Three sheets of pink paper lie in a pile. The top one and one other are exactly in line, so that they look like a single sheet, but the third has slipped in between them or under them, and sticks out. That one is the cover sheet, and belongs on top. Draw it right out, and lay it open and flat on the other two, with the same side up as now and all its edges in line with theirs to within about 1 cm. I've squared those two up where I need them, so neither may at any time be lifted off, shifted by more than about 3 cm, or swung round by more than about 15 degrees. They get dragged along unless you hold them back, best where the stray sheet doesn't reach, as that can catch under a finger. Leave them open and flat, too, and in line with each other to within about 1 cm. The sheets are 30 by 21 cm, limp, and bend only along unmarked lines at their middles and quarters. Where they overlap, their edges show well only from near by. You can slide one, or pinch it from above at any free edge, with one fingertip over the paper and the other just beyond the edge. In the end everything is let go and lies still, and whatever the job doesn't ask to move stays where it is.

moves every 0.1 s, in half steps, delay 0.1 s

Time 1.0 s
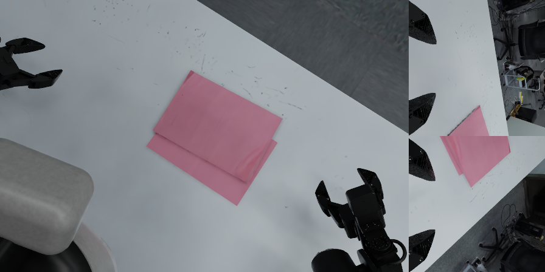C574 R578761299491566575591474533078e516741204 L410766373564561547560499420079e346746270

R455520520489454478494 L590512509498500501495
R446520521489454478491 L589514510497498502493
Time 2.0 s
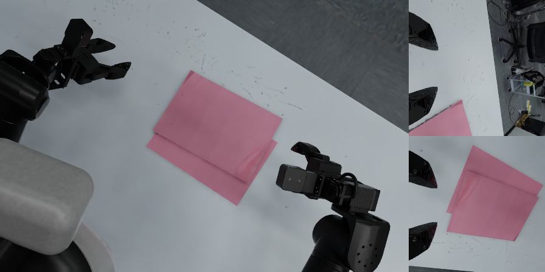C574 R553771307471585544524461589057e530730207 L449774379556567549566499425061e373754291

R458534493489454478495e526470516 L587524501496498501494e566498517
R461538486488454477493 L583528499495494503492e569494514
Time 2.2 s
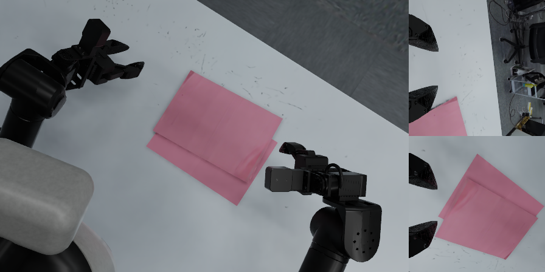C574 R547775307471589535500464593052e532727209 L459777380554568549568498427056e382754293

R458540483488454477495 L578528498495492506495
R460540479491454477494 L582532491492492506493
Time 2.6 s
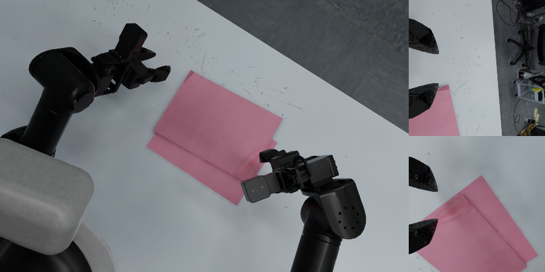C574 R538783303478596519464474589045e534725213 L476784378548573549573498431049e395752296

R468546466488454477495 L564540496491486509495
R467546467489454478494 L565546488493488510492
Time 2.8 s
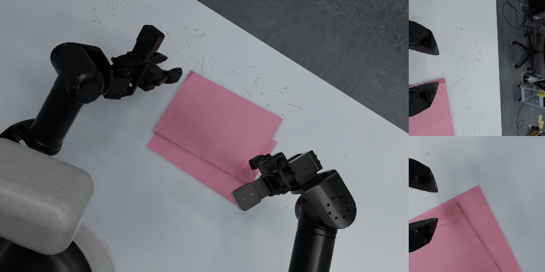C574 R535788300483598512447481583042e535723214 L482788378543576549576498435045e398750300

R462548468489454478500 L567546487493488510494
R469542473492460481495 L558540485491490509494
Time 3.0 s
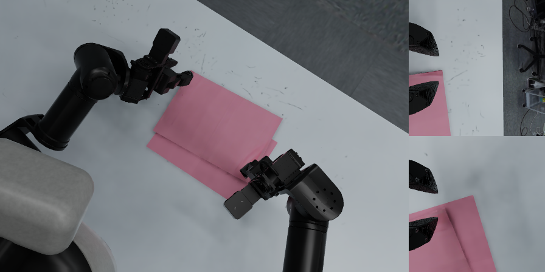C574 R532793296490599506433489573039e535724215 L489792377538578549580499440041e402748304

R471534477494464485500e505492506 L551534488493494507500
R482522486495476489500e511486505 L535522494496496505500
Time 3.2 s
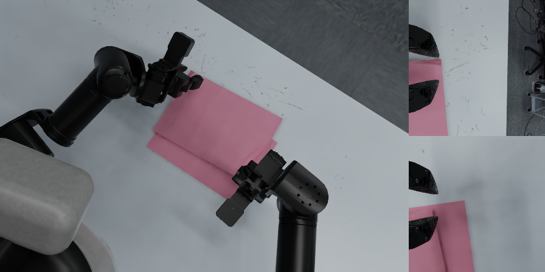C574 R528798293495600502423495563036e535724217 L495796375535581548582499443038e405746307

R492512489497486492500 L521514495
R498504494499494496500 L509506499
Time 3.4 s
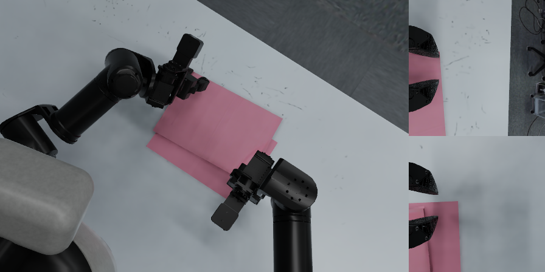C574 R527800292499600500418499557035e535723217 L498798375533582547583499444037e407744309

R499502496 L504502499e498496511
Le497496510
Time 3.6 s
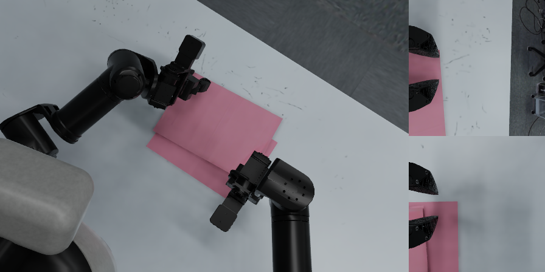C574 R526800292500600500417500556035e535723217 L499799374533582547583499444036e407744310

L498500504
hold
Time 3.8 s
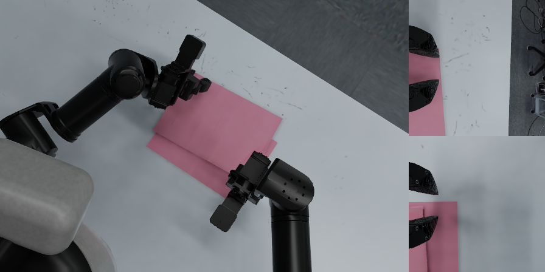C574 R526800292500600500417500556035e535723217 L499799374533582547582499443036e407744310

hold
hold
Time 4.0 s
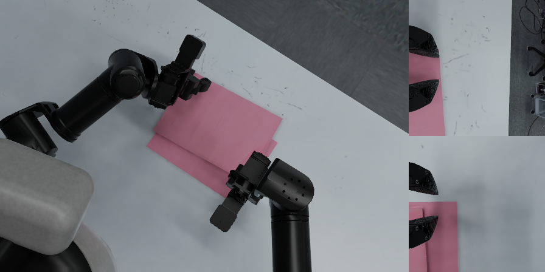C574 R526800292500600500417500556035e535723217 L499799375533582547583500444036e407744310

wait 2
R502504499 L500502500500498500500
R502506499 L500506500
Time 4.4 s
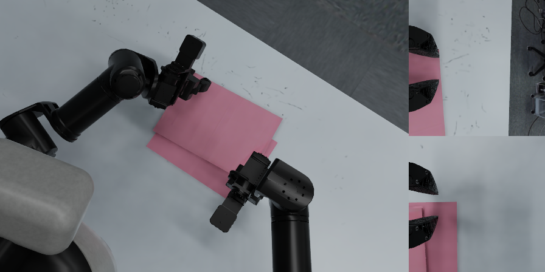C574 R527800292500600500417500556035e535723217 L499799375532582547583500444036e407744311

R502506499 L500508497
R500506500 L500508497500498500500e487496519
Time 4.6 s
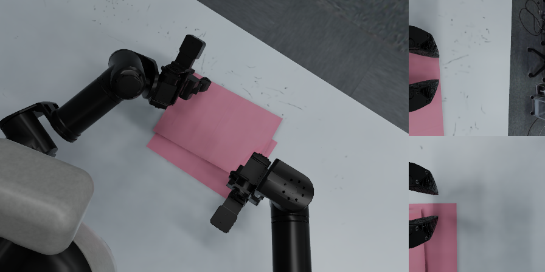C574 R527801291501600500417501556035e535723217 L499799375532582548583500444036e407744311

R500508500 L500510497e483494524
R500508500e508488501 L494510505
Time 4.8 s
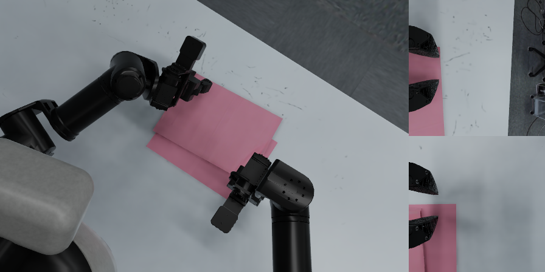C574 R527801291501600500417501556035e535723217 L499800374532582547584499445036e406743312

R499506498e508488501 L498508501
R504504499 L500506500501498502500
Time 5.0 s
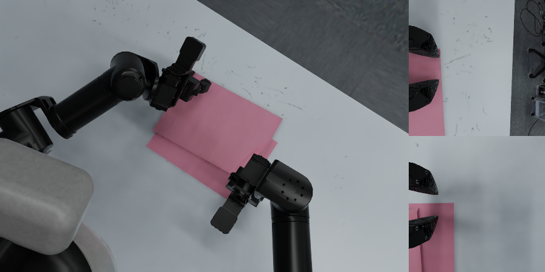C574 R527803291500600500417500556035e536723217 L499801375532582548584500445036e405743313

R502504503 L500508500e489492523
R501506502501498502500 L503506498e485490528
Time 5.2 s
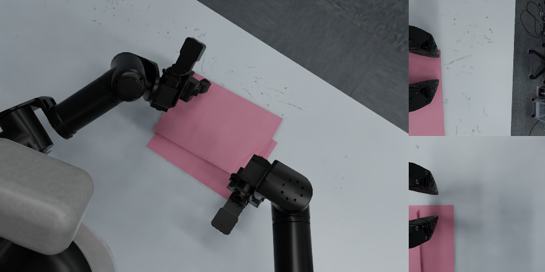C574 R528803290500600500417501556035e536722217 L499801374531582548584500446036e404743314

R501506502 L494508505
R501506502 L497508500500498500500
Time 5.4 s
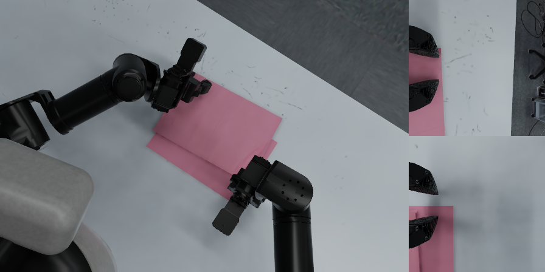C574 R528804290500600500417500555035e536722217 L499802374531582548584500446036e403742317

R498506504 L500508500
R498506504 L499510498e491492519
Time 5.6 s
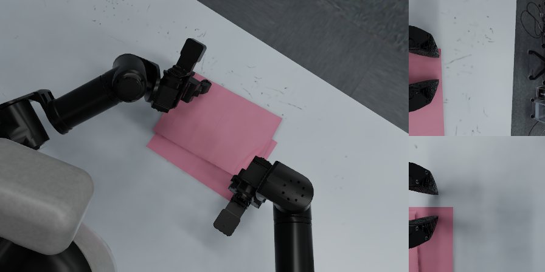C574 R528804290500600500417500555035e536722217 L499802375531582549584500446036e403742317

R500500500 L500500500
L500500500500500500500
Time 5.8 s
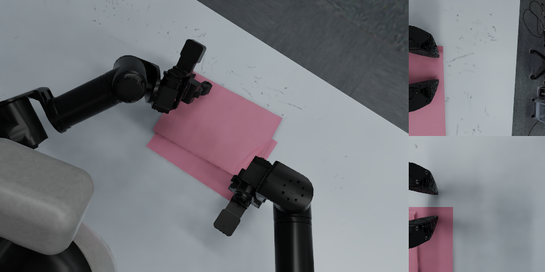C574 R528804290500600500416500555035e536722217 L499803374531582548585499447036e402741318

L505500497
L504502495
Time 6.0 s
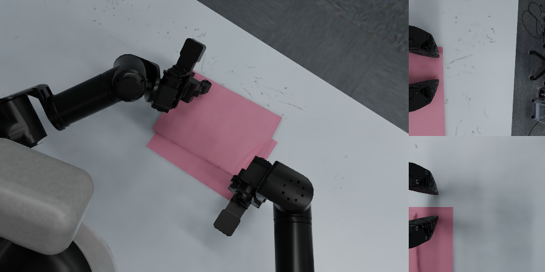C574 R528804290500600500416500555035e536722217 L499803375531582548585499447036e402741319

L502502496
L502502496
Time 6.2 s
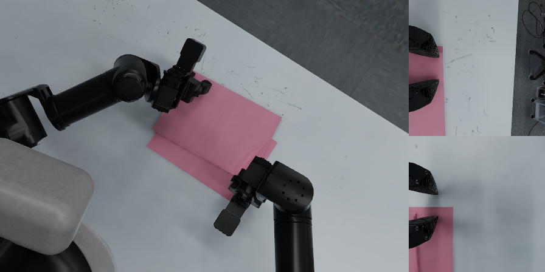C574 R528804290500600500416500555035e536722217 L499803374531582548585499447036e402741319

hold
hold
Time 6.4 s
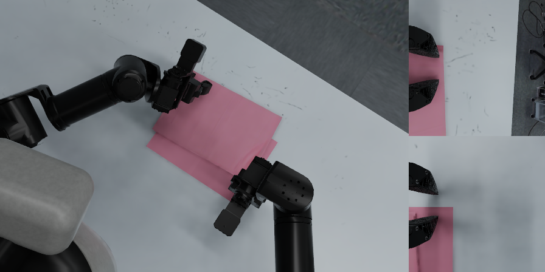C574 R528804290500600500416500555035e536722217 L499803374531582548585499447036e402741319

hold
hold
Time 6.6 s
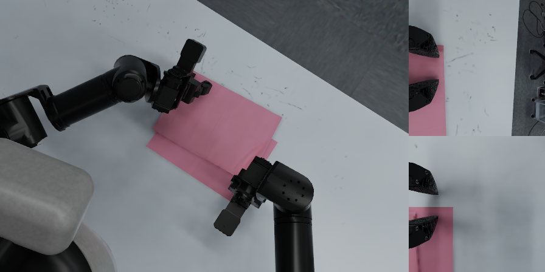C574 R528804290500600500416500555035e536722217 L499803374531582548585499447036e402741319

hold
hold
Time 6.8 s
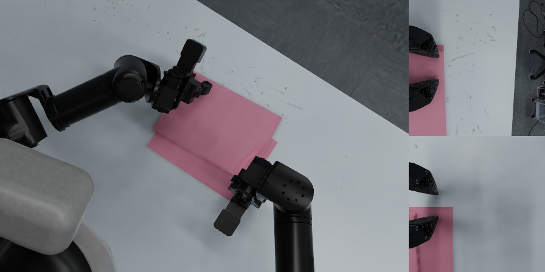C574 R528804290500600500416500555035e536722217 L499803374531582548585499447036e402741319

hold
hold
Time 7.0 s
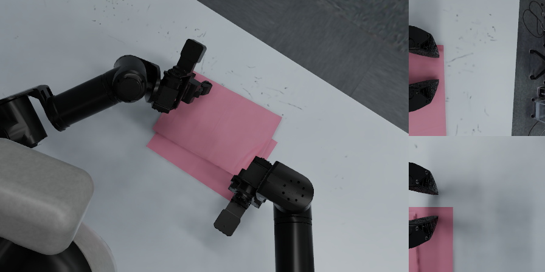C574 R528804290500600500416500555035e536722217 L499803374531582548585499447036e402741319

hold
hold
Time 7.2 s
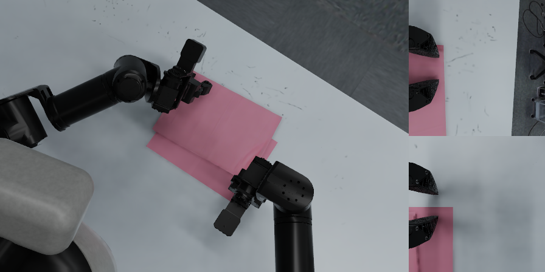C574 R528804290500600500416500555035e536722217 L499803374531582548585499447036e402741319

hold
L500500497
L501504494
L501506494
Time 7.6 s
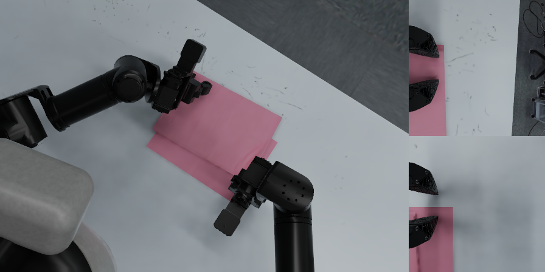C574 R528804290500600500416500555035e536722217 L499803374531582548585499447036e402741319

L500508497e495496511
L500510497e495494511
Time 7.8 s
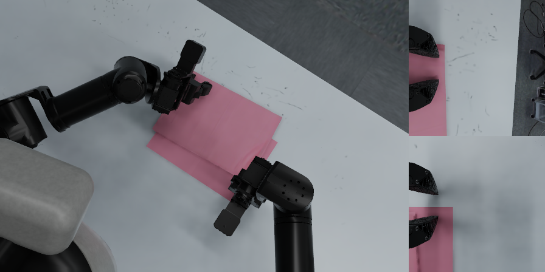C574 R528804290500600500416500555035e536722217 L500804373532582548585498447036e402741319

L497508500
L497506500
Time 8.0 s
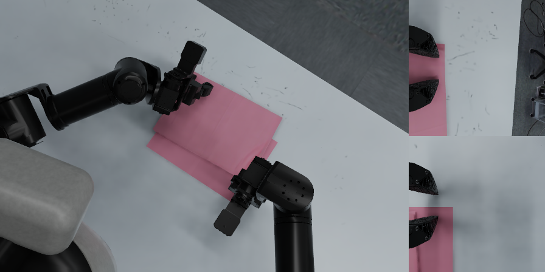C574 R528804290500600500416500555035e536722217 L500804373532582548585498447036e401741320

L497504500
L497504500
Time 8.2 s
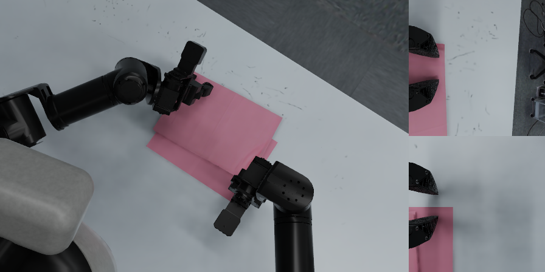C574 R528804290500600500416500555035e536722217 L500804373532582548585498447036e401741320

L497504500
L497504500
L497504500
L497504500
L497504500
L497504500
L497504500
L497502500
L497502500
L497502500
L497502500502500503500
L497502500503500505500
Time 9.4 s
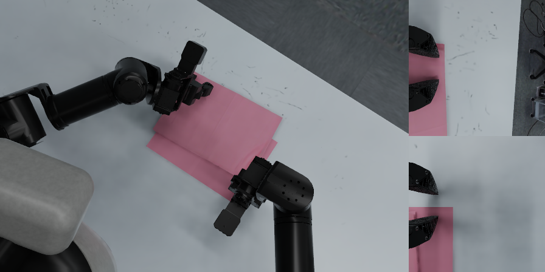C574 R528804290500600500416500555035e536722217 L500804373532582548585498447036e402740320

L497502500
L497502500e499494508
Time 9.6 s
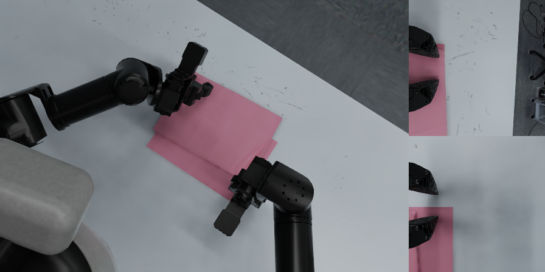C574 R528804290500600500416500555035e536722217 L500804373531582549585500447036e402740320

L497502500e499496508
L497502500
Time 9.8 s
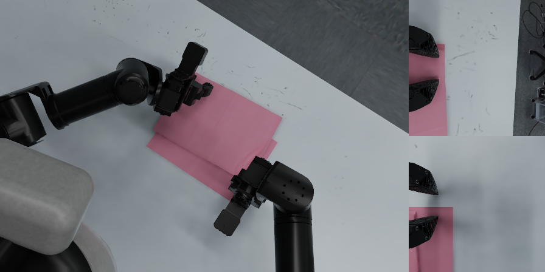C574 R528804290500600500416500555035e536722217 L500804373531582549585500447036e402740320

hold
hold
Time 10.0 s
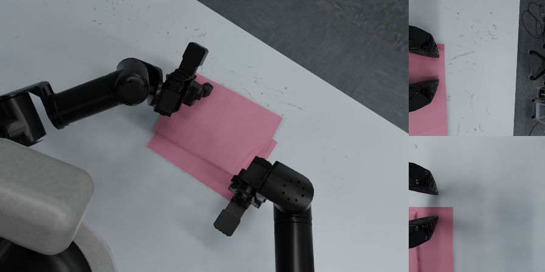C574 R528804290500600500416500555035e536722217 L500804373530582549585500447036e402740320

L497504500
hold
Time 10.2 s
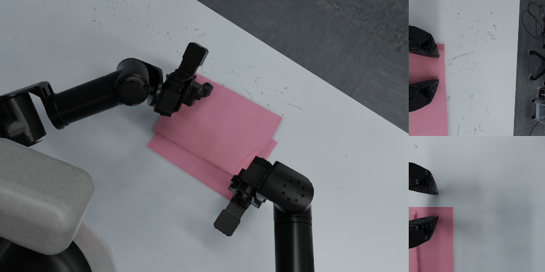C574 R528804290500600500416500555035e536722217 L500804373530582549585500447036e402740320

hold
hold
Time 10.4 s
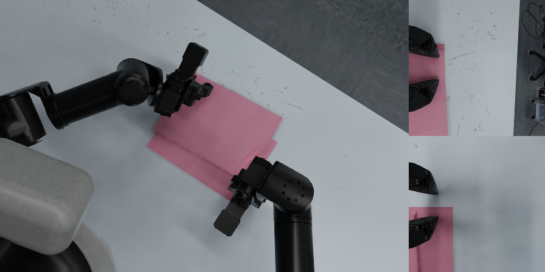C574 R528804290500600500416500555035e536722217 L500804373530582549585501447036e402740320

R498498501500500500495 L498502501
R498496501500500500495
R498496501499500498466
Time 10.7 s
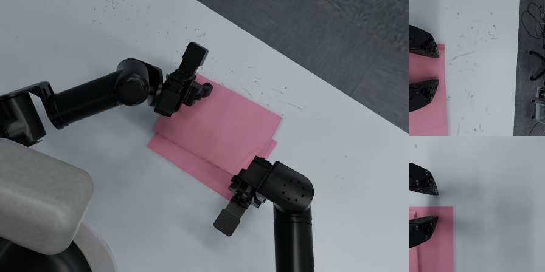C574 R528804290500600500417499555033e536722217 L500804373530582549585501447036e402740320

R500498500499500498468
R501500502500498500479 L498502501
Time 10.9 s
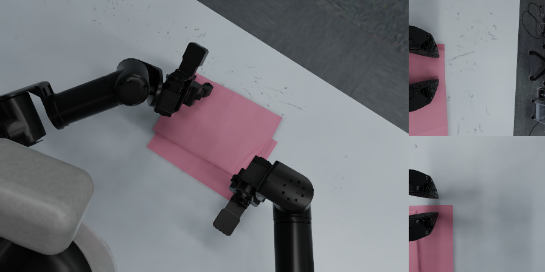C574 R528804291499600500417499555015e536722217 L500804373530582549585500447036e402740320

R503500498499498498492 L498500501
R504500499499500498492
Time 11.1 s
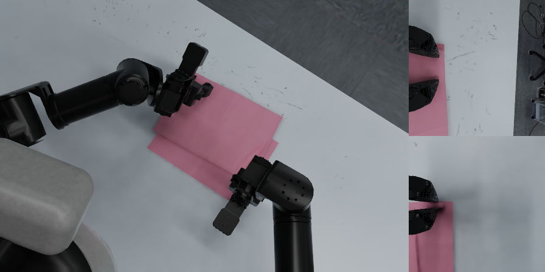C574 R527804290499600500417499555008e536722217 L500804373530582549585500447036e402740320

R503500500500500500492
hold
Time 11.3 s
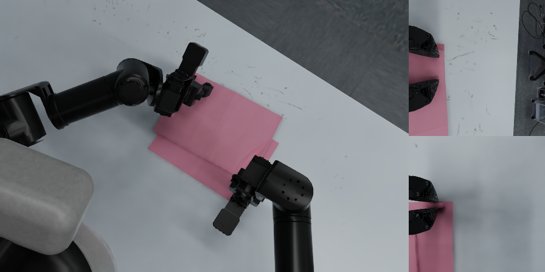C574 R528804290500600500416500555008e536722217 L500804373530582549585500447036e402740320

hold
hold
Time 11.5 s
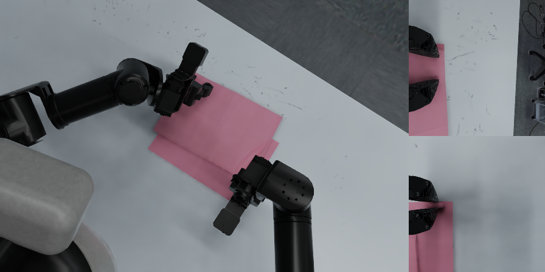C574 R528804290500600500417500555008e536722217 L500804373530582549585500447036e402740321

hold
R505498487
R511496475500498500492
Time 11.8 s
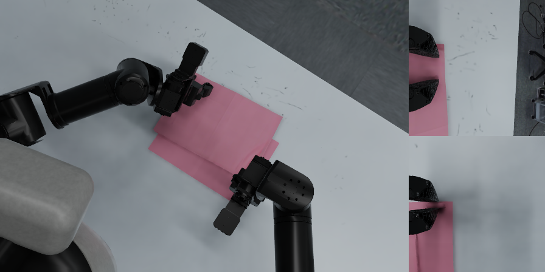C574 R528804290500600500416500555008e536722217 L500804373530582549585500447036e402740321

R536494447499494498492
R553492430500494500492
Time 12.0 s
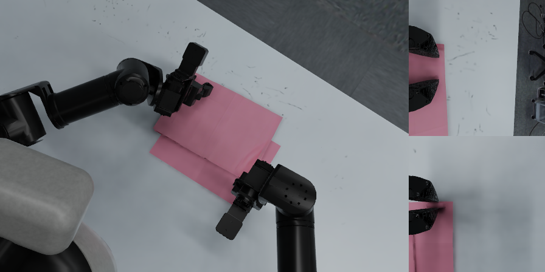C574 R530803287500600500415500553008e537720214 L500804373530582549585500447036e402740321

R575494434
R584498445
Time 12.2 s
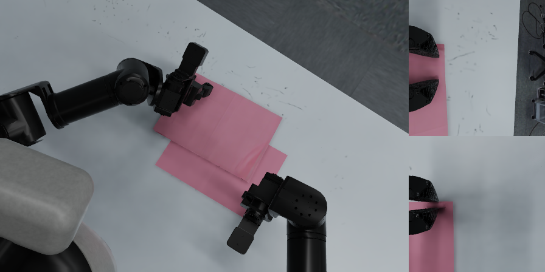C574 R536803279499600500414500552008e539717209 L500804373530582549585501447036e402740321

R587498450500500500492
R588496451 L500500500
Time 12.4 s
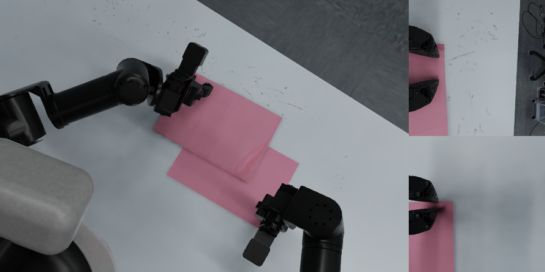C574 R544803274499600500414499551008e541714206 L500804373530582549585501447036e402740321

R592494456
R592494461500500497492
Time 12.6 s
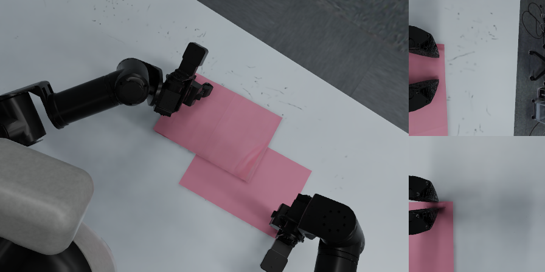C574 R551803270499600499414499550008e541712204 L500804373530582549585501447036e402740321

R593494465
R593494468
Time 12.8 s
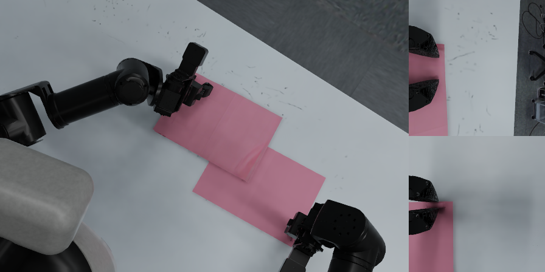C574 R560803265500600499413500550008e542711204 L500804373530582549585501447036e402740321

R595492471e519458509
R595492471e520452515
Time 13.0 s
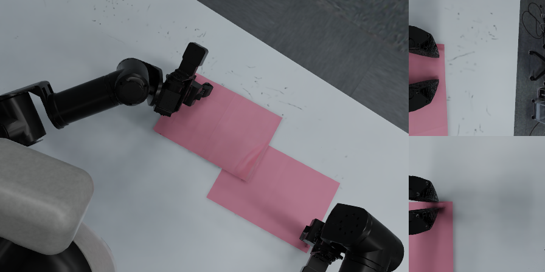C574 R572803260499600500413500550008e544708205 L500804373530582549585501447036e402740321

R599494466
R594496470
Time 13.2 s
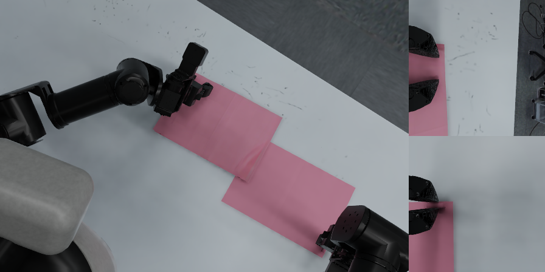C574 R580803258500600500413500550008e545704207 L500804373530582549585501447036e402740321

R581500476
R567504484 L500502500
